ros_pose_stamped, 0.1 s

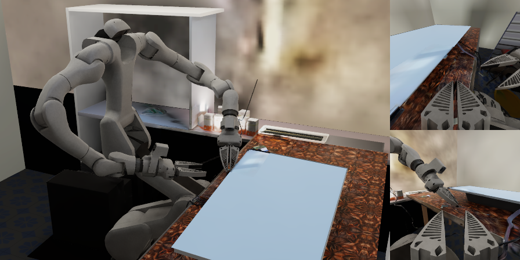R 430 -152 46, 83 52 -18, 53 -85 0, 63. L 532 -93 37, 20 -71 -67, -97 -26 -1, 8. Camera 961 -1667 803, -32 88 -34, 94 34 0
right_pose: {position: {x: 0.4303, y: -0.1525, z: 0.0461}, orientation: {x: -0.737, y: -0.214, z: -0.617, w: 0.177}}
right_gripper: {position: 0.0628}
left_pose: {position: {x: 0.5321, y: -0.0934, z: 0.0367}, orientation: {x: 0.725, y: -0.558, z: 0.323, w: 0.242}}
left_gripper: {position: 0.0075}

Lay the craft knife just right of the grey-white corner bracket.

right_pose: {position: {x: 0.4303, y: -0.1525, z: 0.0460}, orientation: {x: -0.737, y: -0.214, z: -0.617, w: 0.177}}
right_gripper: {position: 0.0637}
left_pose: {position: {x: 0.5209, y: -0.1237, z: 0.0325}, orientation: {x: 0.725, y: -0.556, z: 0.322, w: 0.247}}
left_gripper: {position: 0.0000}
